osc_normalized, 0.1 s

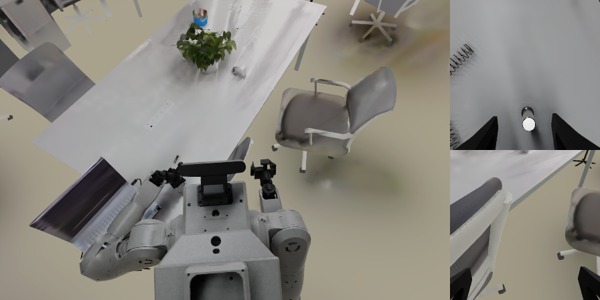R 443 -247 160, 94 0 -35, 1 -100 2, 90. L 423 214 72, 32 -42 -85, -79 -61 0, 46. Camera -122 -24 1362, 48 -2 -88, -7 -100 -2

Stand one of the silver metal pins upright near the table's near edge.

[0.000, 0.000, 0.000, 0.000, 0.000, 0.000, -0.99, 0.000, 0.007, -0.011, 0.001, 0.004, 0.001, -0.04]
